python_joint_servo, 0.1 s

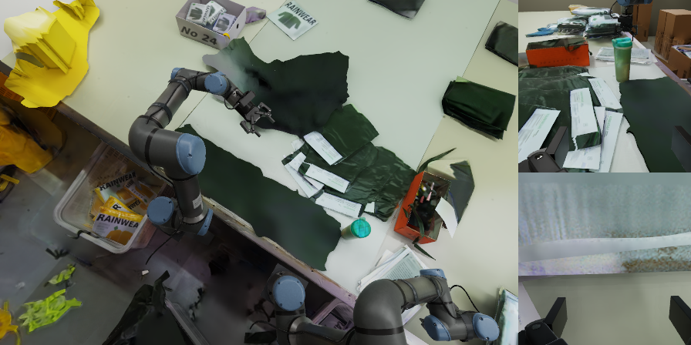R joints -145 -115 -102 -53 90 -123, 232 -867 55, 0 0 -100, 92 -38 -1, 88. L joints -72 -109 -92 -124 33 149, 530 104 265, -17 -94 -31, -98 18 0, 88. Camera 14 -164 1334, 29 17 -94, 52 -86 0
right.servo_j([-2.531, -2.014, -1.782, -0.926, 1.570, -2.147])
right.gripper.move(0.088)
left.servo_j([-1.260, -1.910, -1.612, -2.158, 0.580, 2.599])
left.gripper.move(0.088)

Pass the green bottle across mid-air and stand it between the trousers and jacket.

right.servo_j([-2.532, -1.996, -1.770, -0.955, 1.570, -2.147])
left.gripper.move(0.087)
